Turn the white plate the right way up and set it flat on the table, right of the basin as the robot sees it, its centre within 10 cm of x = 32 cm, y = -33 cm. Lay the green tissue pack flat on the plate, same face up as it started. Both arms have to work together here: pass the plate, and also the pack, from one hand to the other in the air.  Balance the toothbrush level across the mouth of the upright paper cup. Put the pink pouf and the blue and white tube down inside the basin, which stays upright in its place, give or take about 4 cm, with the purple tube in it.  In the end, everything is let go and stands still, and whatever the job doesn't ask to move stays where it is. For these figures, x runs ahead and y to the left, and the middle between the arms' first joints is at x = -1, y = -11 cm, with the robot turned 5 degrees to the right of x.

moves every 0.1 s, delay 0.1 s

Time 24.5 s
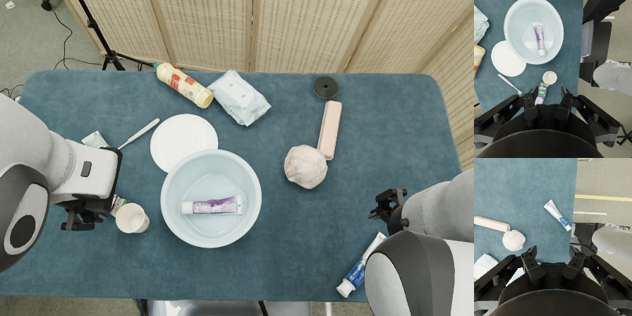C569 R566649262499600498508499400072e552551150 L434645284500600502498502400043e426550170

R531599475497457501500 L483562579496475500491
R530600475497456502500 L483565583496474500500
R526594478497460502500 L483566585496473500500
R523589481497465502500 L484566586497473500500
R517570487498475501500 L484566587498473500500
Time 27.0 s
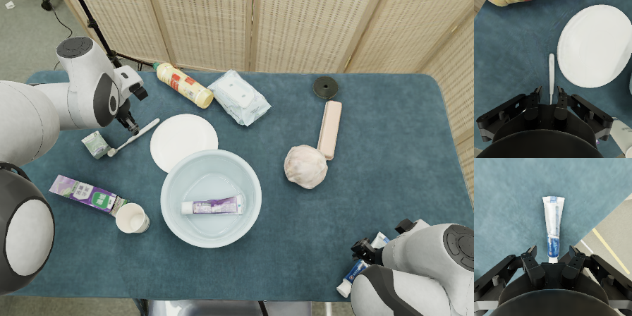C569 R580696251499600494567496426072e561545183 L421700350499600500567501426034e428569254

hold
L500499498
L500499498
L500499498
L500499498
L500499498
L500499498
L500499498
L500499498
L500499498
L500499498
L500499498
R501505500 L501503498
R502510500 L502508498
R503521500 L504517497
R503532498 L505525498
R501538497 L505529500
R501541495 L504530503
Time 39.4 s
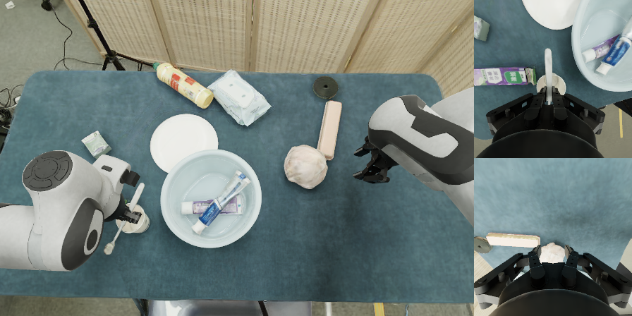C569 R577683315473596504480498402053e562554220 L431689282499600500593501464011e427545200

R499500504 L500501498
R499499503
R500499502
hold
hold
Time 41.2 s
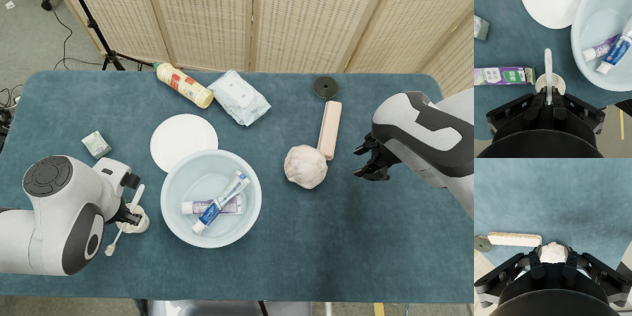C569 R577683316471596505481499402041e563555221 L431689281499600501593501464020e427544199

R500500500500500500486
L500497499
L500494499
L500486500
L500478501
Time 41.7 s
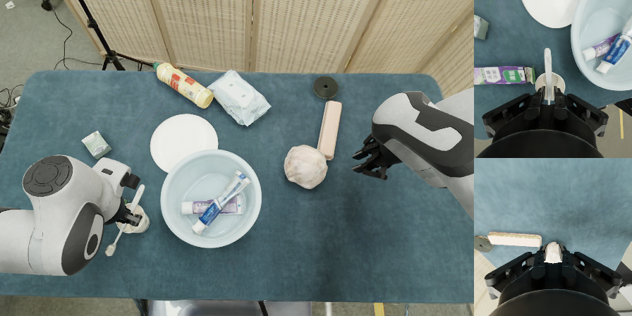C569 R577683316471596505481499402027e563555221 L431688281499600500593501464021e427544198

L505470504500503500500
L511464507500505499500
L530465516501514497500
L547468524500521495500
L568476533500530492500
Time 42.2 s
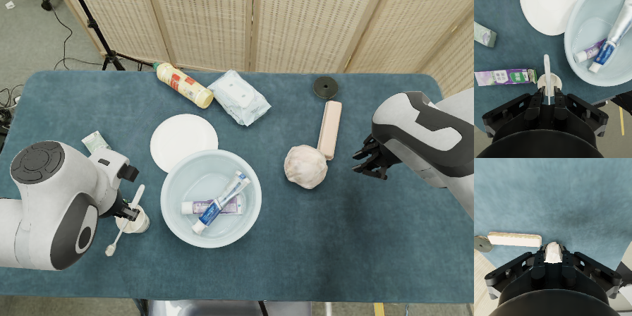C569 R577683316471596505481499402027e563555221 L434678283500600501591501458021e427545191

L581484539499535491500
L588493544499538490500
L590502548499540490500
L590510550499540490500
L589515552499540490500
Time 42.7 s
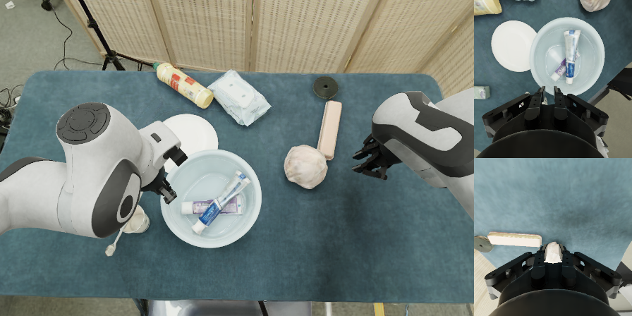C569 R577683316471596505481499402027e563555221 L461670296510599503565495424021e429545198

L589519553501540490500
L590521554502540490500
L591525554503540490500
L592528554504540490500
L587532551504537490500
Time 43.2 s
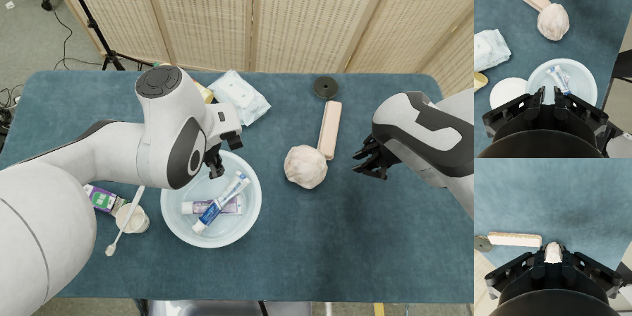C569 R577683316471596505481499402027e563555221 L491672312521598499520495402021e440549220

L583535548504534490500
L565532539503527491500
L551528531502520492500
L532520521501512494500
L520513514500507496500
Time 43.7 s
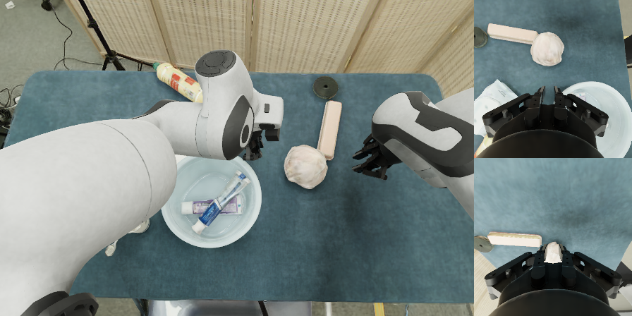C569 R577683316471596505481499402027e563555221 L514680324528596496485501401021e450559237

L512508509499504497500
L509506506499503497500
L508506504499502497500
L508507503499502497500
L507507502499502498500
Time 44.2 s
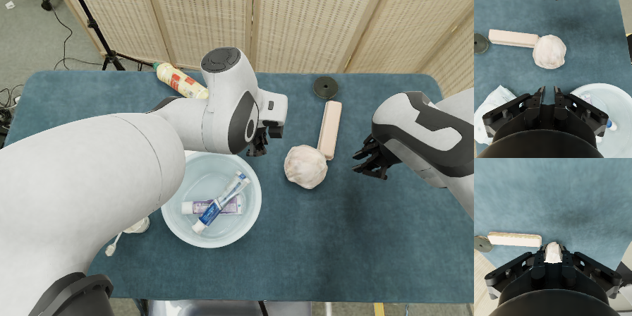C569 R577683316471596505481499402027e563555221 L517681327529596496482501402021e451561240

L506506502
L504503501
L502500501
hold
L499498499
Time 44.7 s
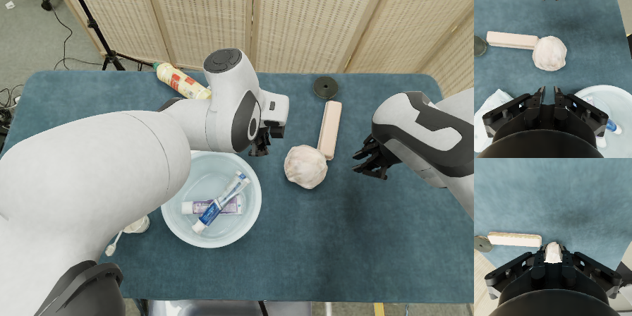C569 R577683316471596505481499402027e563555221 L519684327531595495480501402021e452563242

L499498499
L499499498
L498499498
L498499498
L498499498
L499499498
L499499498
L499499498
L499499498
L499499498
L499499498
L499499498
L499499498
R498505501 L501504498500499500506
R496510501 L503509498500499500506
R492524503 L508523499500499500505
R488536506 L513536500
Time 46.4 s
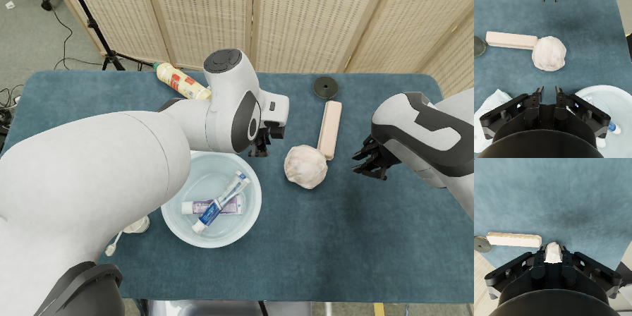C569 R577685316470595504481498402027e563556223 L519684326531595494480500402027e453564243

R485546508 L518548503
R484552509 L522556505
R485548509 L522555507
R488542509 L521549509
R489529510 L522536511
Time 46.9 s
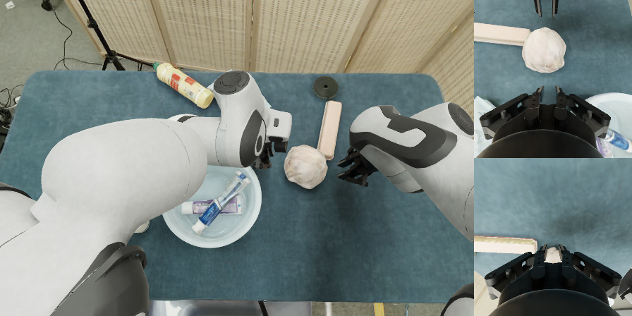C569 R571701316469595503481497402027e564561230 L523699323530595492480499402027e456569247

R489518511 L522525513
R485509512 L526515512
R480503512 L530510511
R477501512 L532508509
R476500511 L533508508
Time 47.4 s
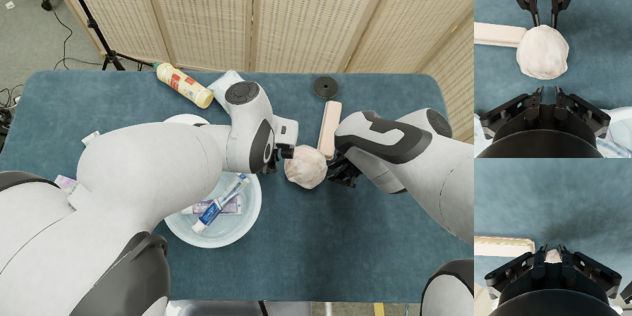C569 R566706318469595503482497402027e563564234 L528703323530595492479499402027e459573250

R481497509501503498500 L528505508
R483493507501503499500 L523502510
R483482505 L522491510
R483471504 L521480509
R482454503 L521463507
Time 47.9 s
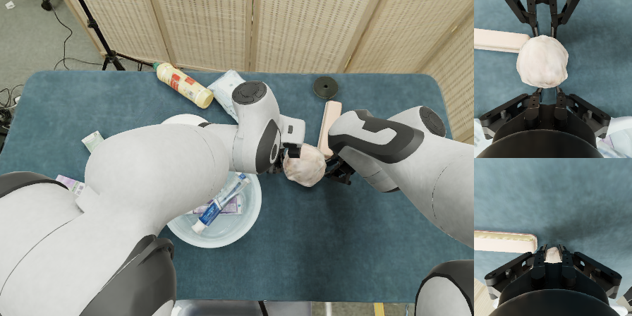C569 R565704320470595505481500402027e562563233 L531702323531595494481500402027e459572249

R481440500 L520449504
R479430496 L517438501
R477425493498499500500 L515433499
R465435489497495500500 L503443492501495501500
R453446486497491500500 L491454486501491501500
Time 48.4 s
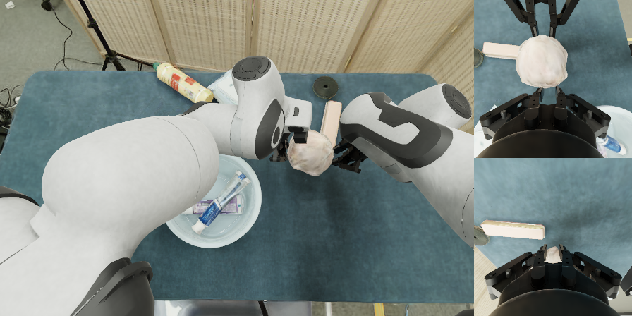C569 R565684323471595508481502402027e560557225 L531681325531595494481500402027e455565242

R435466483496485500500 L472473477501485501500
R421481481496480500500 L458487468501480501500
R412491479497477500500 L449494463501477500500
R408494478497474500500 L446496462502474499500
R408495477498473500500 L447494462503474498500
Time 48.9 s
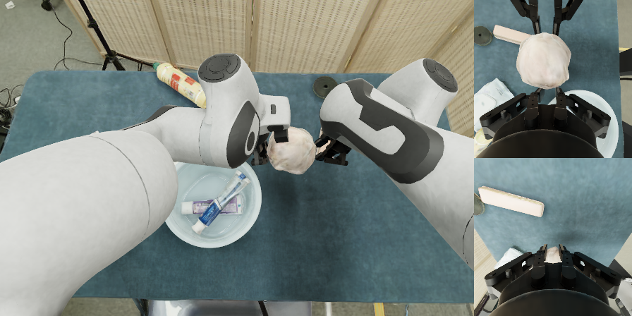C569 R548676321470596501500501400027e556553219 L514676318529596499500498400027e448555231

R409494476498472500500 L448491463503473498500
R410493477498472500500 L450489465504473498500
R410493477497472500500 L451487468504473498500
R410494478497472500500 L451486471505473498500
R410497478497472499500 L451485473505473498500
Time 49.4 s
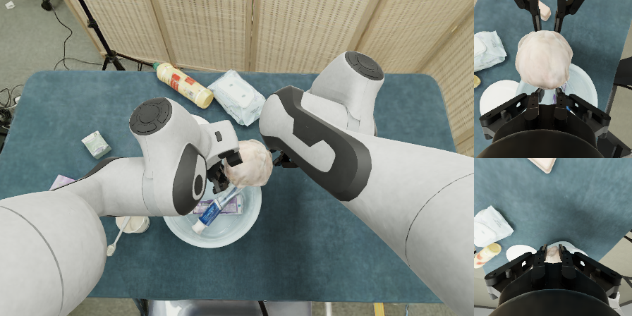C569 R517674316472596492534502406027e549554220 L486677302527596507535497406027e437547213

R414500479497473499500 L454484477506475498500
R418502479497474499500 L457483481506476498500
R434503482497479499500 L470483488506481498500
R449504484496484499500 L481482496506485498500
R467504487496489499500 L495483504506491499500
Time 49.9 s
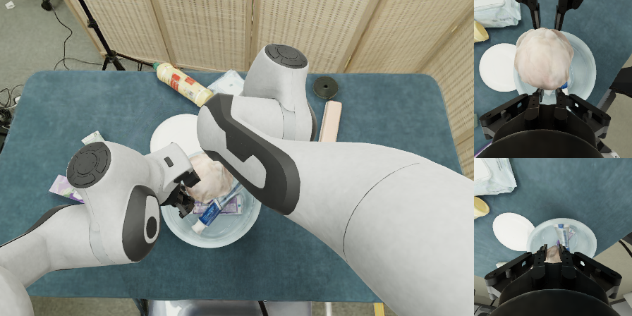C569 R492673312476596485558502418027e544555222 L467677291524596514559498419027e430545199

R479504489497493499500 L504484511506495499500
R486504490497495499500 L509485515505497499500
R489503489497496499500 L510487516505498500500
R489502489497497499500 L510488516505498500500
R489502488497497499500 L510488516505499500500
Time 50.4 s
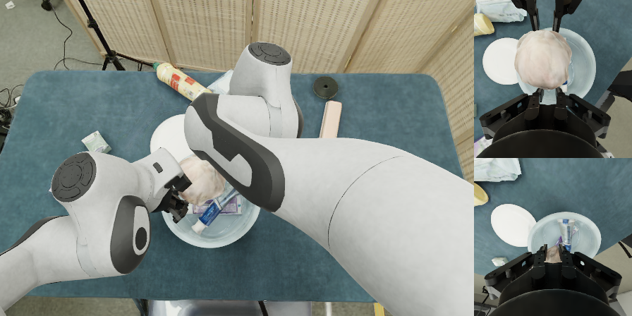C569 R490673313476596484561502420027e543557224 L466676290524596516562498421027e428544194

R490502488497497499500 L510488516505499500500
R490502488497497499500 L510488516505499500500
R490505488497497499500 L510491515505499500500
R490508487497497499500 L510493515505499500500
R489515486497497499500 L510501513505499500500
R489522484498498499500 L510508512505499500500
R489529484498498499500 L511516511505499500500
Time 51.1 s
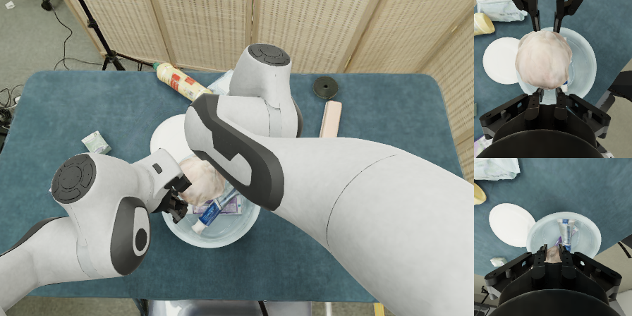C569 R490675312476595482561501421027e543557225 L465677290524596516562498422027e429544195

R489534484 L511523511504500500500
R489537486 L510527513504501500500
R488537487 L509529515504501500500
R488535489 L508529517504501501500
R488532490 L508527519504501502500
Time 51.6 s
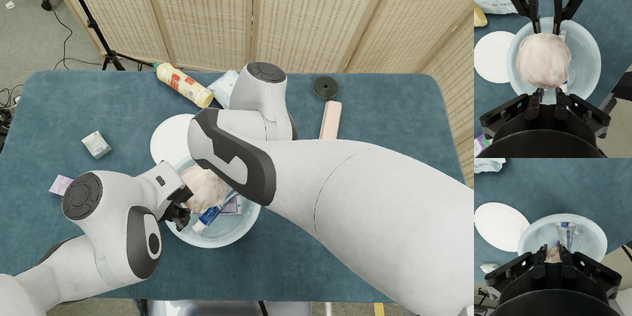C569 R490687310477595480561499421027e542560230 L466687286525595518563498422027e432545203

R491524494 L507521520503501502500
R494517496 L506516521503501502500
R499509500 L502509518503501501500
R503506504 L498505513503501501500
R507503506 L495502509503501501500
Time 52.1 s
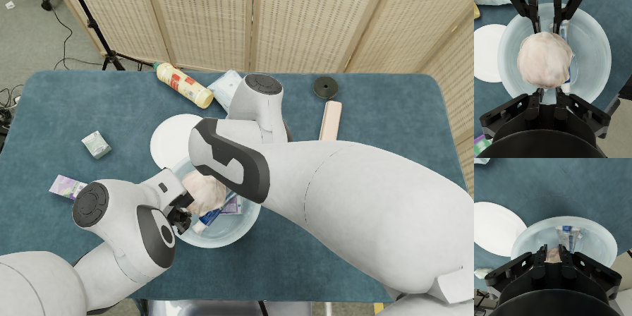C569 R490692310477595480562499421027e542563233 L465692287525595518563498422027e436546210

R509501509 L493500505
R509493510 L492495504
R508485509 L492489502
R508470509 L491474501
R510456509 L490461499
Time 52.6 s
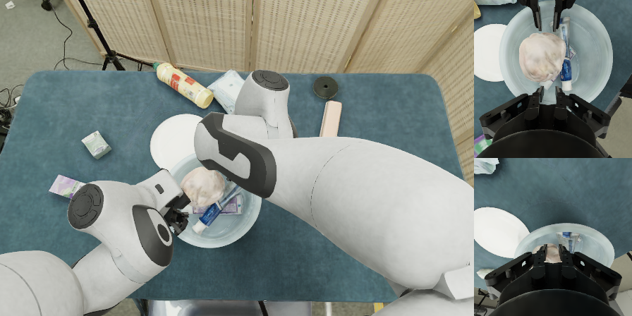C569 R492691313476595481562500421027e543562232 L463691286524595519561500421027e434546207

R510448514503492498500 L484453503501499501500
R510445520506487497500 L479449507500500502500
R504461528510477495500 L470462525499502505500
R498478535513469493500 L463477542498504508500
R492501540514463492500 L460498560495506510500
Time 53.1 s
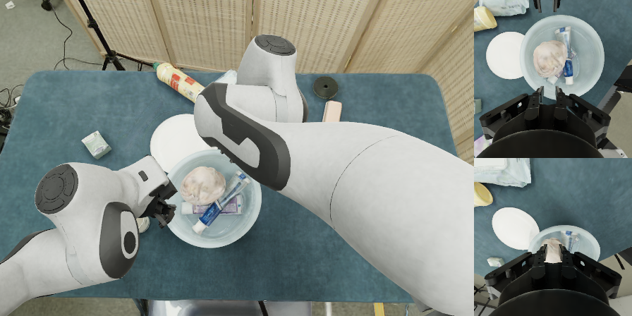C569 R495674321480597485575505434027e543561231 L455677291521596518559502419027e428545197

R486518544514459491500 L459514575493507512500
R482534548513457491500 L459528585491508513500
R480545553513456490500 L458538591490509513500
R481554553512460491500 L457544593489509513500
R481559551510464492500 L456547595489509513500
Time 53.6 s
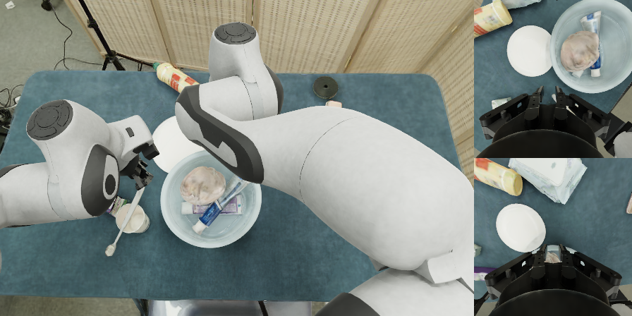C569 R491683335497600494598502481027e539570239 L439680313509599509549504413027e430548215

R485552540508473494500 L459550588490509512500
R489542532507481495500 L462551582492509511500
R493524524506489497500 L471546564494507509500
R495509518505494498500 L479540548496506507500
R495500514505497498500 L487527532497504505500
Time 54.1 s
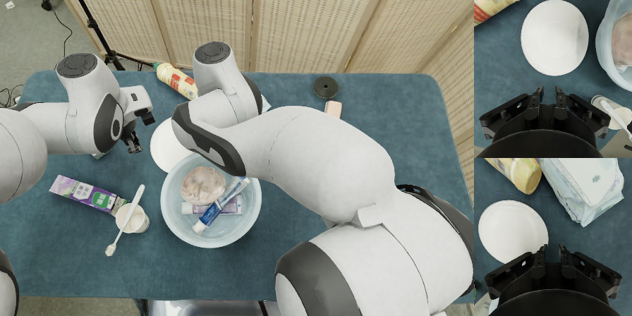C569 R488699343502600497600498504027e535582249 L428693334499600500543501410027e431558241

R496496511504498498500 L492516522498503503500
R496497509504498498500 L493508517499502503500
R497499507503498498500 L494504514500502503500
R497500505503499498500 L494503512500502503500
R498501504 L494504511500502503500
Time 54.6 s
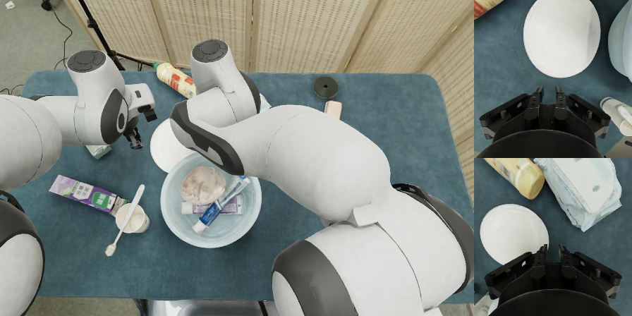C569 R488698345503600500600497506027e535583249 L427697338497600499541500409027e431563247

R499502503 L495505510
R500501502 L497505508
L499504504
L501502502
hold
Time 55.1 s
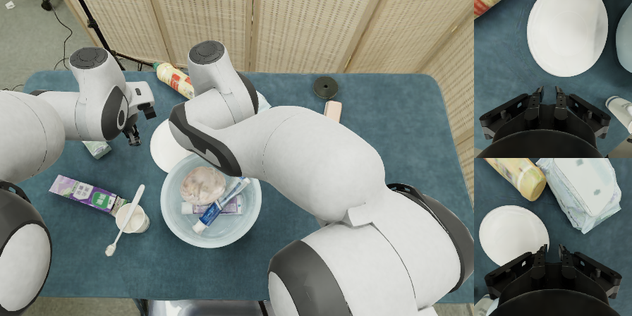C569 R487699346504600501600496507027e534584249 L425699341495600498539500408027e431564249

L501498499
L501498499
L500498498
L500498498
L500498498
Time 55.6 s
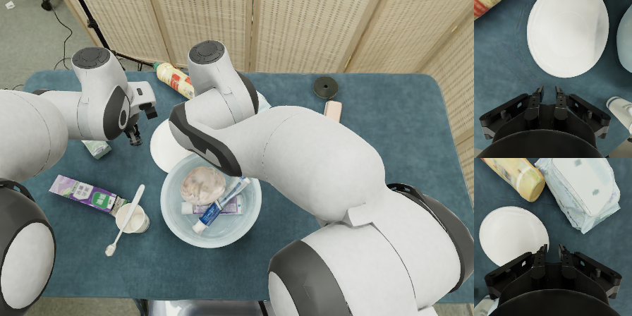C569 R487698346504600502600496506027e534584249 L426699341495600499539501408027e432565250

L500498498
L500498498
L500498498
L500498498
L501498498
L501498498
L501499498
L500499498
L500500498
L500501498
L500501498
hold
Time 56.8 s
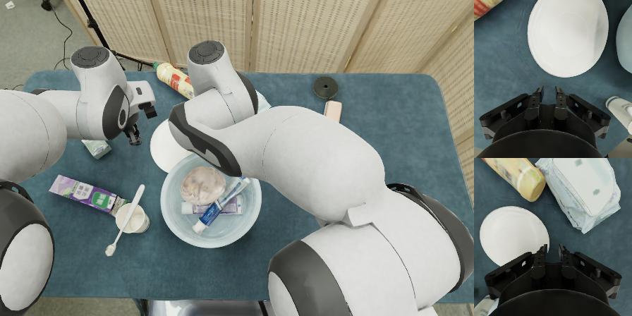C569 R487698346504600502600496506027e534584249 L426698341495600498540501408027e431564249

hold
hold
R501505499500500500473 L500506500500500499540
R501511498500500500473 L500512500500500499540
R502520497500500500476 L500524500500500499540
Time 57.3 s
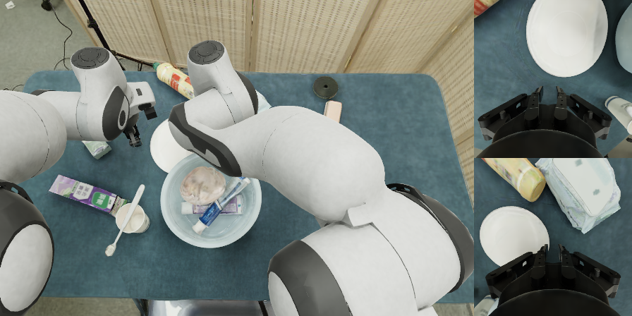C569 R487699346504600502600496506020e534584249 L426699340495600498540500408035e432565249

R502528497500500501485 L499534502501500499540
R502530498500500501494 L499538505501500499537
R502528499 L499538506501500499527
R502521500 L500533508502500499518
R501516501 L500527510502500499509
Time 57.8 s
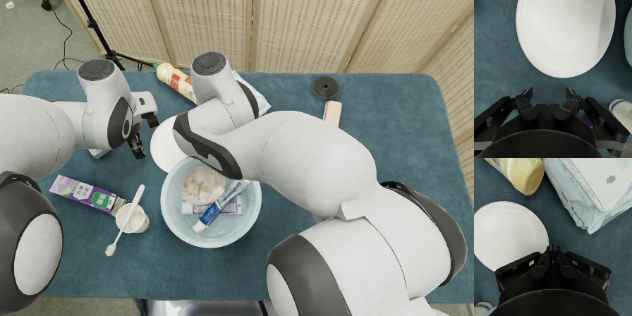C569 R487707345503600501600497506001e534587251 L425708338494600497539499408085e432567252

R501512502 L500522511
R501510502 L500519512
R501511502 L500518514
R501511502 L499519516
R500512501 L499518517
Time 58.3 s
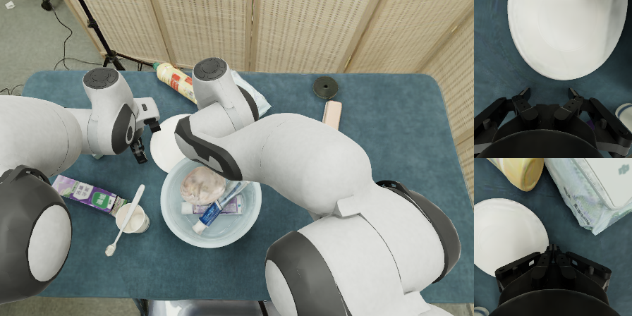C569 R487710344503600501600497506001e533588252 L425712338494600497539499408085e432570255

R500513501 L499517517
R498513499 L500515516
R497513498 L500513515
R496513497 L501511514
R495516496 L501510514
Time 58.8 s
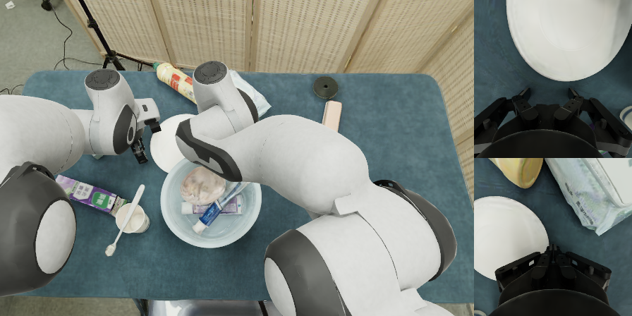C569 R487712344503600501600497506001e533589252 L425714339494600497539500408085e432571256

R494517495 L501510512
R494518495 L501509509
R494518495 L502508507
R494518495 L502508505
R494518495 L502507504
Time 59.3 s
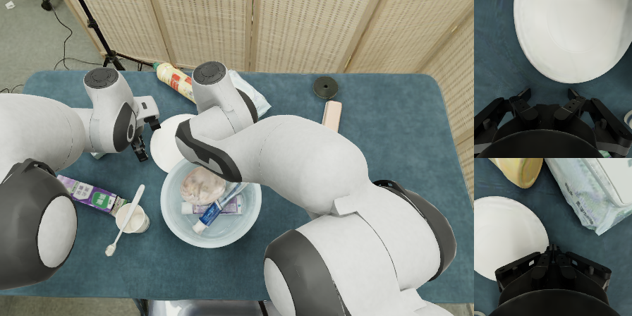C569 R487712344503600501600497506001e533589252 L424714341495600498540500408085e431573257

R494518495 L502506503
R494518495 L502506503
R494518495 L502505502
R494518495 L502504502
R494518495 L502504501
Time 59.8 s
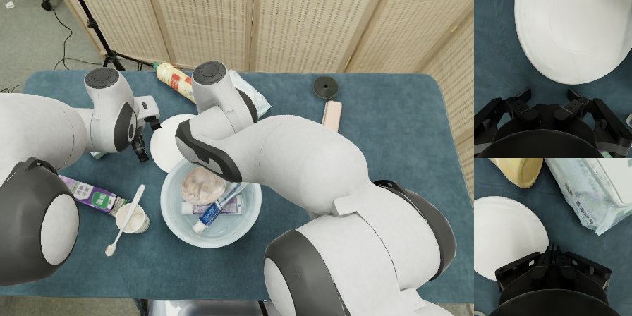C569 R487712344503600501600497506001e533589252 L424715342495600498540500408085e431573258

R494518495 L502504501
R494518495 L502503501
R494518495 L502501500
R494518495 L502500500
R494518495 L503495498
R494518495 L504491497
R494518495 L504490496
R494518495 L504489495
R494518495 L504491495
R494518495 L503494495
R494518495 L503498494
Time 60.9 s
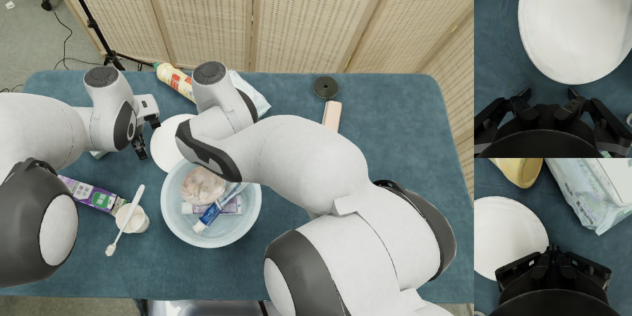C569 R487712344503600501600497506001e533589252 L424714343495600499540501408085e431573258

R494518495 L503502494
R494518495 L502504495
R494518495 L502506496
R494518495 L502508496
R494518495 L502509497
R494518495 L502509497
R494518495 L502509497
R494518495 L502509497
R494518495 L502509497
R494518495 L505508498
R494518495 L508508498
R494518495 L512508499
R494518495 L516508500
R494518495 L519508500
R494518495 L522508500
R494518495 L524507500
R494518495 L525507499
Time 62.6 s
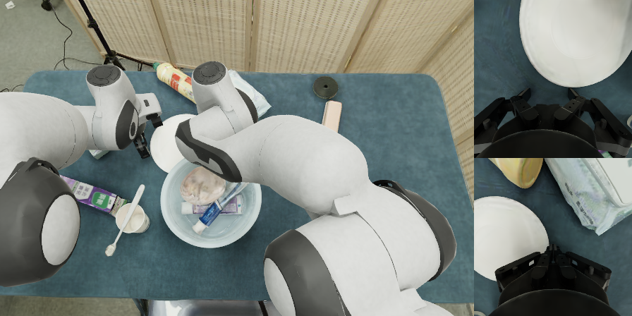C569 R487712344503600501600497506001e533589252 L427714344496600500539501408085e432574258

R494518495 L525506498
R494518495 L526505498
R494518495 L529505499
R494518495 L532505499
R494518495 L533502499
R494518495 L534498498
R494518495 L534491497
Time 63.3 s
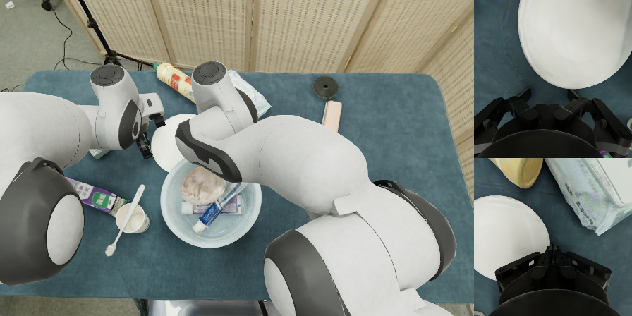C569 R487712344503600501600497506001e533589252 L427715344495600500539501408085e433574258

R494518495 L535483495
R494518495 L537478495498502500500
R493518494 L538474494497506499500
R491518493e493509502 L541474496495514499500
R487518492e492509502 L540477497493522498500
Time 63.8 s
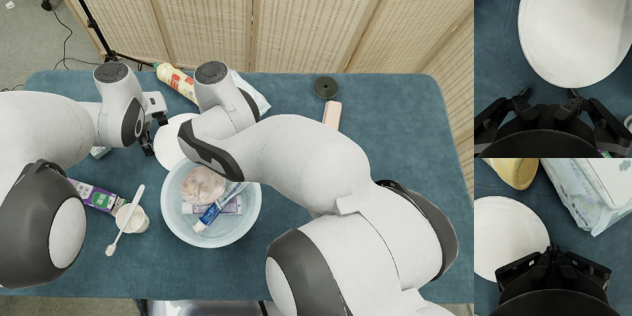C569 R490712345505600502600495506001e534589252 L430713345495600499536501407085e433574258

R481519489e490509502 L534479495492528497500
R474518486 L526481494492530497500
R476518487 L512484489492531497500
R481518488498501502499 L498486484491531498500
R485518489498501502499 L492486483489523498500
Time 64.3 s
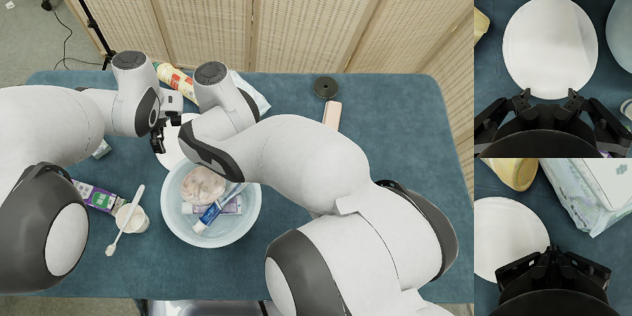C569 R489712345505600503600495507001e534589252 L442709345499600493504493400085e434573258

R486518490498501502499 L492485484488516499500
R486518490498501502499 L496482486485506500500
R486518490498501502499 L500481489484498502500
R486518490498501502499 L504481493484488501500
R486518490498501502499 L508483495484479500500
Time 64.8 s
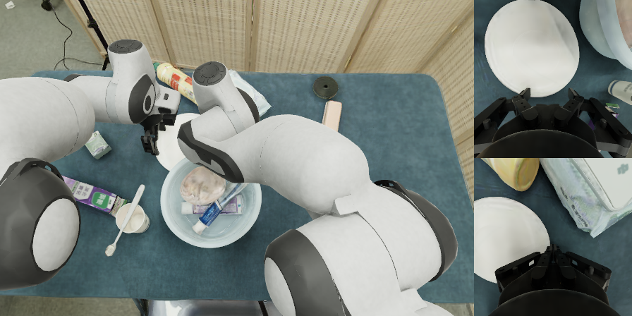C569 R489712345505600503600495507001e533589252 L441705341501597476493477403085e432575259

R486518490498501502499 L511485497486470499500
R486518490498501502499 L512486497487464499500
R486518490498501502499 L512486498487460499500
R486518490498501502499 L512484497487458499500
R486518490498501502499 L511483499487459497500
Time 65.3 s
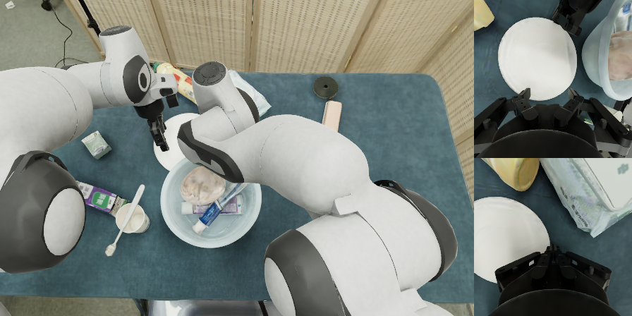C569 R489712345505600503600495507001e533589252 L446702341516593467528464411085e430578262

R486518490498501502499 L511483501486460495500
R486518490498501502499 L510483504486461492500
R487518490498501502499 L509484507485462490500
R487518490498501502499 L509484508485463488500
R487518490498501502499 L509484509485463486500
